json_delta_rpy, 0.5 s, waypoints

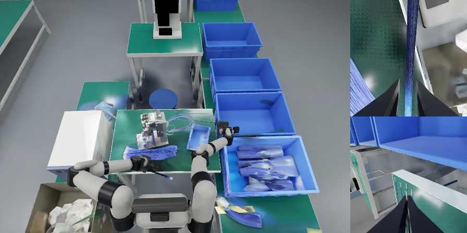R 599 -393 67, 79 -6 -60, -60 9 -80, 1. L 301 135 33, 0 0 -100, -95 31 0, 20. Camera -90 -46 1288, 53 -2 -85, -3 -100 0

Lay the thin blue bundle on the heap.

{"right": {"position": {"x": 0.1, "y": -0.3, "z": 0.3}, "grip": 0.00}, "left": {"position": {"x": -1.3, "y": 1.1, "z": -4.3}, "rotation": {"roll": 0.0, "pitch": 0.1, "yaw": -0.5}, "grip": 0.44}}
